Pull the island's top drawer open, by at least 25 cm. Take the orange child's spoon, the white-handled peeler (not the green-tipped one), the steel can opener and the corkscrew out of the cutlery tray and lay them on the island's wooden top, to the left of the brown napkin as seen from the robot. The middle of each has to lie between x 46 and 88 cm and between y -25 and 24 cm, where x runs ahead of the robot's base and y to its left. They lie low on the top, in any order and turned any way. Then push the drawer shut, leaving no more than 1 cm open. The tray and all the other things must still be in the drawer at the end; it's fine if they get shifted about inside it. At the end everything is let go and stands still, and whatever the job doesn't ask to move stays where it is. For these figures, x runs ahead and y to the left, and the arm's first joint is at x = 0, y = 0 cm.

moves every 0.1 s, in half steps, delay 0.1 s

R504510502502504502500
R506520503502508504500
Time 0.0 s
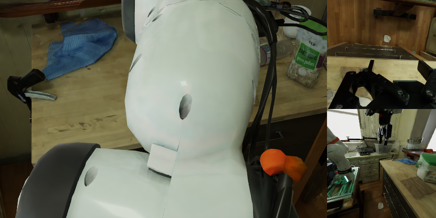C548 R520636398498600492404496472088e497570286

R519550506507522511494
R527576514513534517494
R542614517518550527490
R550638518523560532494
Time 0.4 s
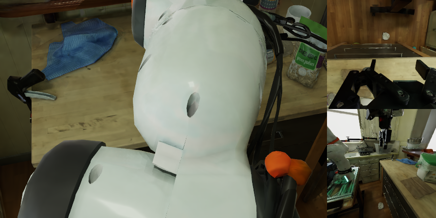C548 R523643400493600496402492481081e498570287

R556656519525568534490
R556662519525572536494
R556664519525574536490
R556662521523574536494
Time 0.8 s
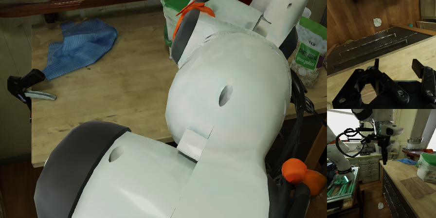C548 R532669403474595516405472515068e500570290

R560660521523574534490
R562658523523572534494
R558646525521566530500
R548604520513546517500
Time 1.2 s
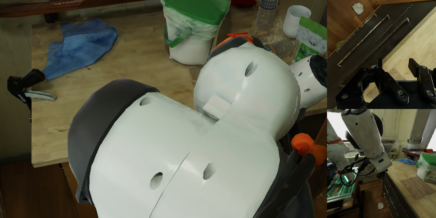C548 R539692406464584540426448543058e503570302

R548598522511544513500
R538564523509530507500
R538558525509530507494
R540558527509530509494
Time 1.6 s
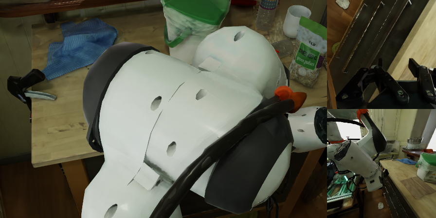C548 R544705408467580551440441554056e502572318

R541572535511532513500
R547588538511532515500
R557614551514540519494
R564636565516548523494
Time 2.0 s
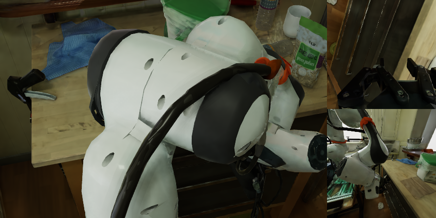C548 R548714412471572563457432559050e501578334

R560638569516548523490
R554632568514546523494
R543602555509534517500
R536570543509524513500
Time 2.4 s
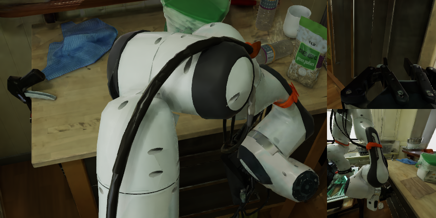C548 R553733421480564574480423561039e503590354

R527536530507514507500
R522512522504510504500
R517498515504506504500
R513494511504504504500
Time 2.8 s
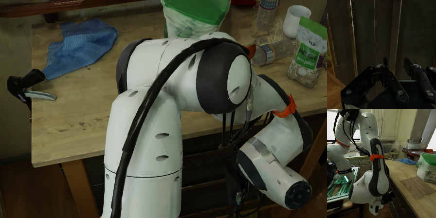C548 R555738423482563576484422561039e505597360

R511494509502504504500
R509496507502504504500
R506496505
R502498504
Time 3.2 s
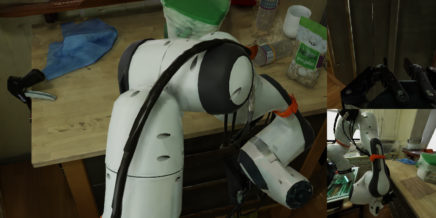C548 R557738424482562576486422560039e506597360

hold
hold
hold
hold
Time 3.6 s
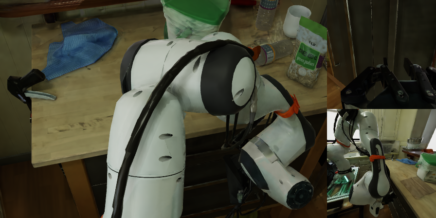C548 R557738425482562577487421560039e506597360

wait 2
R497510514
R494522527
R488542547
R487562561
R491566557
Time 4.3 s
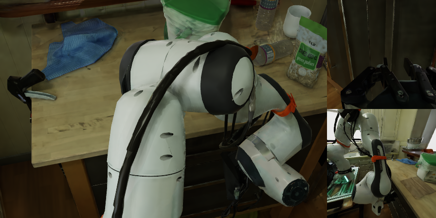C548 R555739429482560578488420559039e506599362

R496566547494498499500
R504550528494500497500
R509534513494500497500
R512522503494500497500
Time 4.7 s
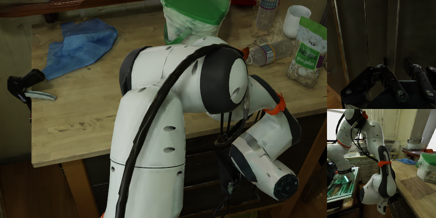C548 R553745436481559578487420558039e506605366

R510516499494502497500
R510514495496502496461
R510514495496502496461
R508512495496500496465
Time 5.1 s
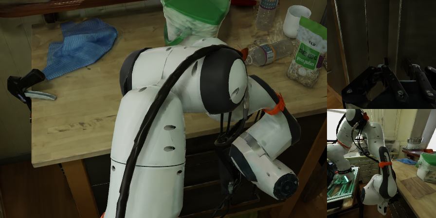C548 R553746437481560578488420559031e506606367

R506508499498500496474
R504502506498500498481
R504502506498500498481
R504502506498500498481
R504502506
R504502506
R504502506
R504502506
R505502494
R508502481
R516502448
R525502418
R532502381
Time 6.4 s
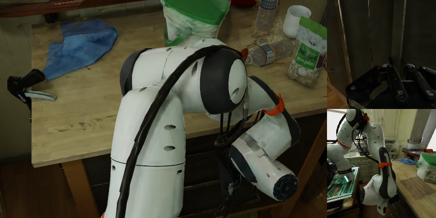C548 R554747435482561577487421560019e506606367

R540502352
R542502338
R542502336
R538502354
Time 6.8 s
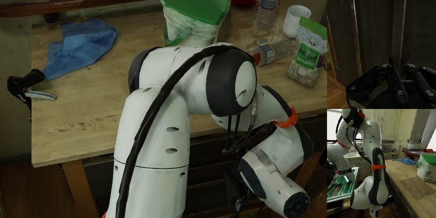C548 R558747419481561577487421560019e511604364

R534502379
R525502414
R519500444
R514500471
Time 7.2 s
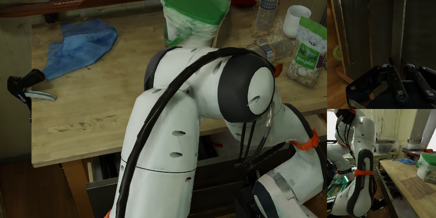C548 R561747404482562577488421560019e515603362

R509500485
R507500491502498498521
R507500491502498498521
R509488485496498496521
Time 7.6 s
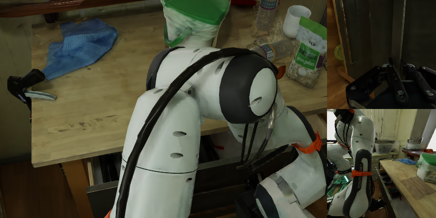C548 R562748403482562577488421560021e516602361

R506478479492498495519
R497446468475498494514
R485412461463496493505
R461364461447498490500
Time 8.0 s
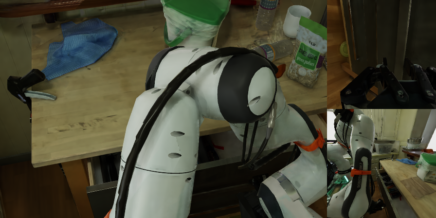C548 R566746398484571569484429569045e512597357

R435326463439500487500
R417330471441500491500
R414358485461502493500
R420398481472502500500
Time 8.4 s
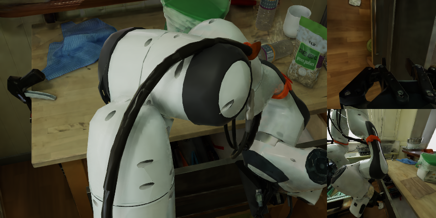C548 R564728396491590543478456587045e500582343

R430422474474502500500
R435444491470502501513
R436458507474502500513e520474408
R429464538464502499509
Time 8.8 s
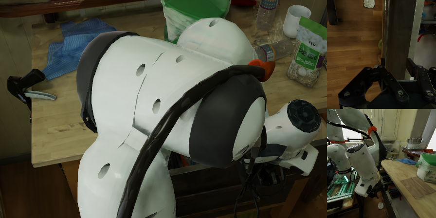C548 R559714396497597525477475594057e499573326

R432486550458502498514
R440504555454502498512
R457530540460502499512
R474552522466500499500
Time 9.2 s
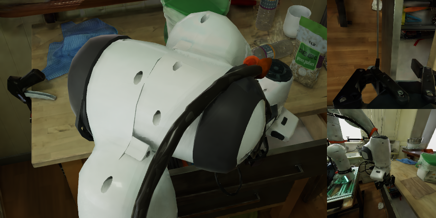C548 R552710408500599511478489597070e496574327

R486590499474500500500
R487616487480500504500
R490612479484500505500
R498598478488498505500
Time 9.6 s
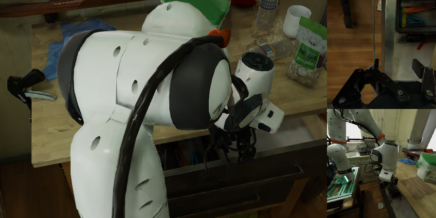C548 R550720410502600504479496598070e492578339

R498562482492498505460
R495534484494496504460
R491514487497496506463
R487506487499496506472
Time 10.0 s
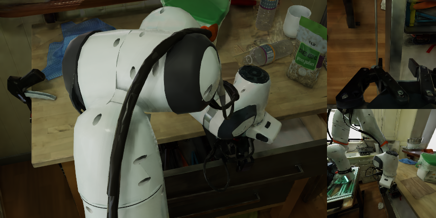C548 R551729409503600501479500598053e490584348

R488506473499496506482
R490508457497496506491
R499506422497498506500
R505504389499498506500
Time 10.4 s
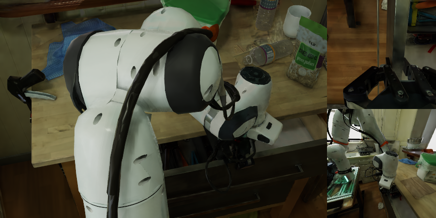C548 R552730408503600500478500598030e491584348

R512502356499498506500
R519502326499500506500
R522502309499500508500
R522502307499500506500
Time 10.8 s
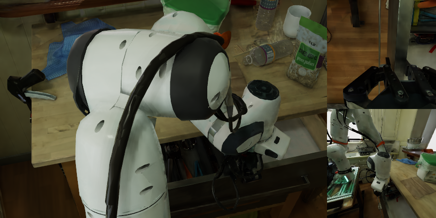C548 R556730395503600501478500598030e493581343

R515500322499498506500
R505498343501496508500
R491496374503496510500
R485494397503496510500
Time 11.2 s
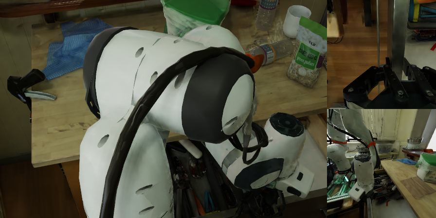C548 R564731367503600498480503598030e499577334

R478494426505496508500
R474492448507494507500
R469494470509494507500
R467494485509496509500
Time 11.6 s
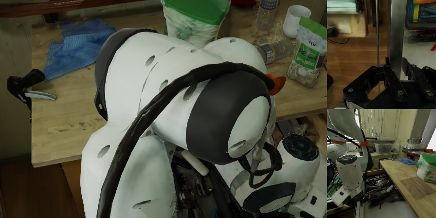C548 R566731355504600497480504598030e502575329

R465494493507496509500
R467496495507496509500
R469484495505496508515
R469472495505496508515
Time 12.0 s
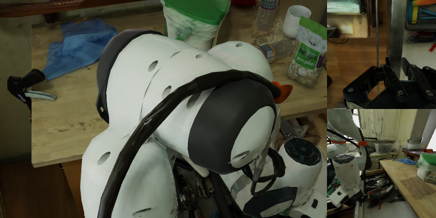C548 R566730355504600497478503598033e503573324

R466444497507500509511
R454422500509502513500
R448422500509504517500e524490267
R458420500511504515500e508498291
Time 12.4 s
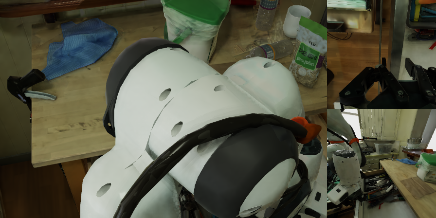C548 R566724355505600496476505597044e506571309

R468438499509504511500
R469462495505502510500
R467486491499500508500
R465500487495500508500
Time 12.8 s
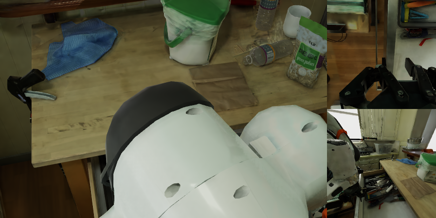C548 R567716356503600502478499598044e507571293

R465506485495500508500
R466506483493500507500
R471504486497500506500
R479500492
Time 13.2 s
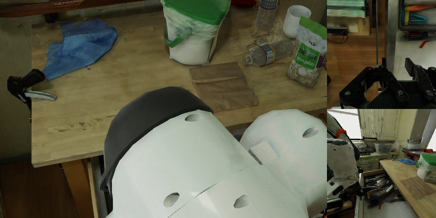C548 R564716355501600500478501598044e507571291

R488498497
R496498498
hold
R504502498
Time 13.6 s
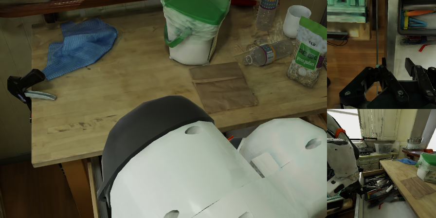C548 R562716355500600500478500598044e506571289

R504502498
R504502498
R504502498
R502502498
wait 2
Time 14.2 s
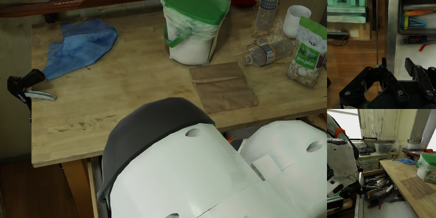C548 R562716354500600500478499598044e506571288

hold
R502502502498496500500e501498510
R501500508498490498500e500498518
R500500518496478498500e499496530
R497498532492466497500e496494549
R494498547490454497500e494492567
R489498561486442497500e491492587
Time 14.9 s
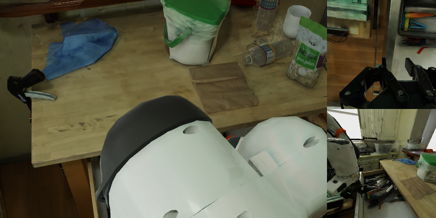C548 R561715357501600500465501594044e506571291

R482502574482434498500e489492603
R473508583480426500500e486496616
R461514590480418502500e480498624
R448522593478412504500e477504628
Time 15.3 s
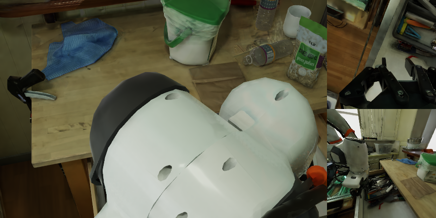C548 R556714368503600495435506575044e504570301

R434530594478410506500e473510631
R422540593479408508500e471514629
R409548588479410512500e470520625
R400554581479412516500e470524621
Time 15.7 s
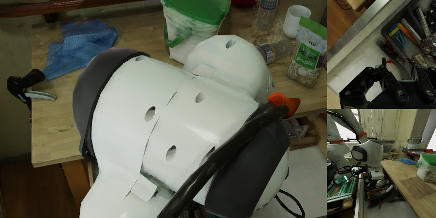C548 R544717382504599488407508537044e500571315

R392558573479416518500e467528613
R385558566482420520500e467530607
R386560558484426519500e468532597
R394556547486434521500e471532587
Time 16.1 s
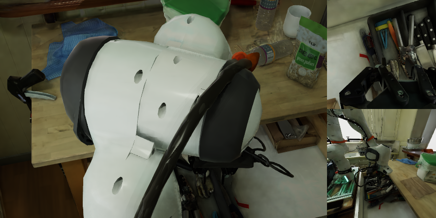C548 R530723390503598482400503500044e497573326

R405552536488446519500e474530574
R422544527489458517500e479526562
R443534519491472513500e484522548
R463526513493484509500e491516535
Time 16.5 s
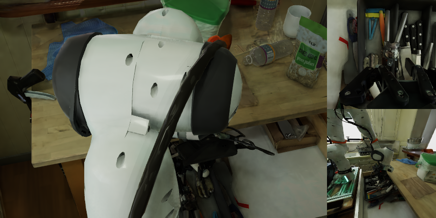C548 R517728395501598478404495473044e493576334

R477520508495492506500
R482516506496496504500
R484514505496498504500
R484514503
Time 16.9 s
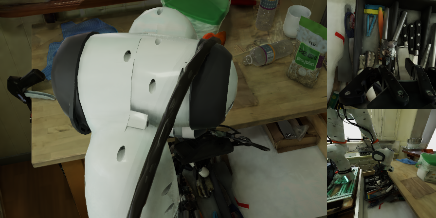C548 R515729395501597477405493469044e493577336

R484514503
R488514503
R494510503
R498506502
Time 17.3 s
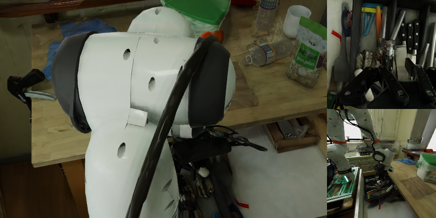C548 R513731396500597476406492468044e492577337

hold
hold
hold
hold
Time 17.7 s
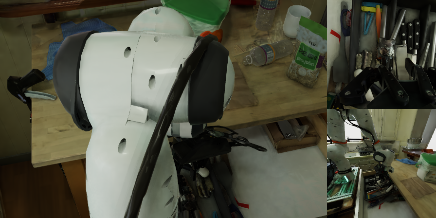C548 R513731396499597475406491468044e492578338

hold
R503510492502502500507
R505522484502504500507
R513554465502508498517
R520582448502512496513
R522594448504512496516
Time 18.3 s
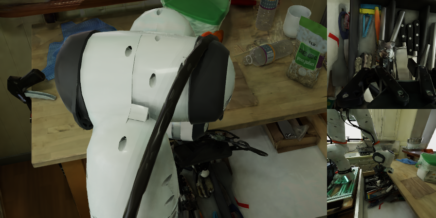C548 R514735392498597474404490472063e493580341

R522596452503510494507
R515586469504506496506
R511576483504502496500
R505562494506500496500
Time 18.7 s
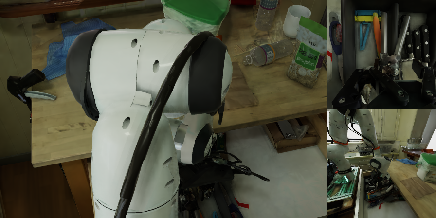C548 R516747386497596473403491477071e494584348

R506552499506500496500
R506534505506500497500
R509520507
R509510509506500497500
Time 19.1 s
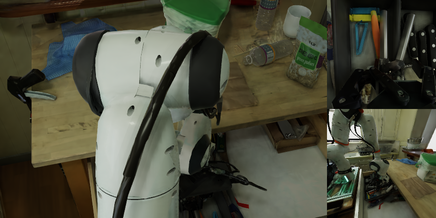C548 R516753384498596473403491477071e494588353

R509506509506500497500
R507504507506500497500
R507506507506498497500
R506506503504498498460
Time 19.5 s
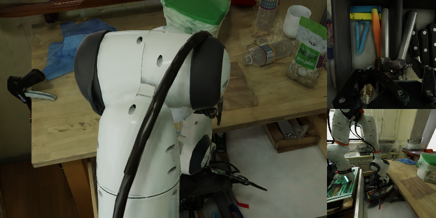C548 R516754385498597474403491477071e494588354

R504504500502500498460
R502502498502500498460
R500500498500500498460
R500498496500500500460
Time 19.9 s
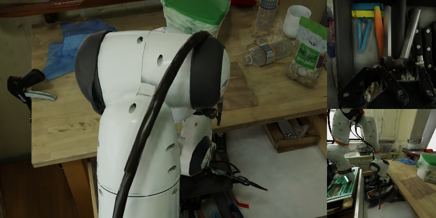C548 R517755386499597475403493476051e494589354

R500498496500500500460
R500498496500500500460
R500498496
R500498496
R500498496
R500498496
R500484496
R500472496
R498434500
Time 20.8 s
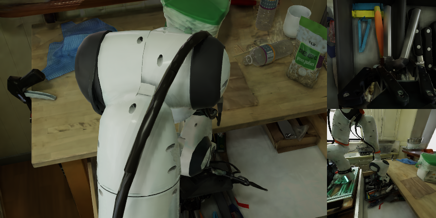C548 R517754386499597476403493476051e494588353

R497398506
R492352519
R482318530
R475296538
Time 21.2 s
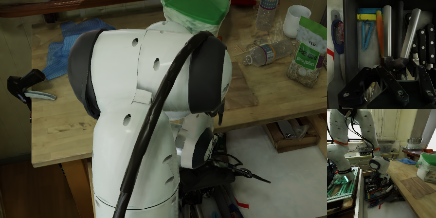C548 R517745388499597476403493475051e494583346

R471286541
R475300538
R483316534
R492360523
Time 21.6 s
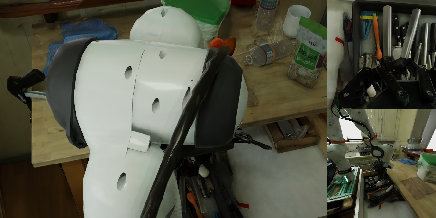C548 R513715395497597477404492475051e494572324

R497396516496504496490
R503436508496502494490
R504462504494502495490
R506474501494502495490
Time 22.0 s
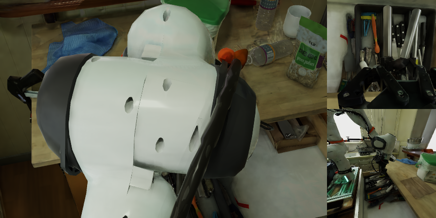C548 R512705397497598478403491475051e494570316

R506476501494502495490
R506476501494502495490
R506476503494502495490
R504478504496502496490
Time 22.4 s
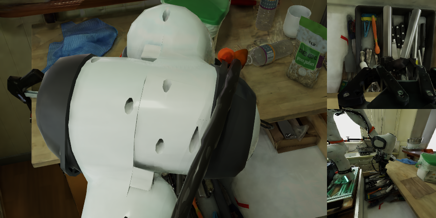C548 R512704397498597477403492476051e494570316

R504484504
R504492500
R502498498
hold
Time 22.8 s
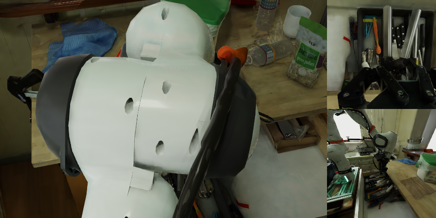C548 R512702397499597475403493477051e494570316

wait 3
R489500507
R477500518500500496490
R446498547499500492490
R420496573497500488490
